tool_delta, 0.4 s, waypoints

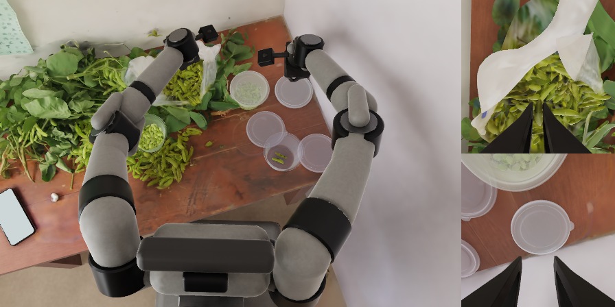R 192 1063 569, 1 100 1, 3 -1 100, 33. L -121 1083 618, 7 99 13, 50 8 -86, 10. Camera 1186, 1 96 29, 100 -1 0

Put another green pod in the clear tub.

R500500500500500500501 L541634422491495547498
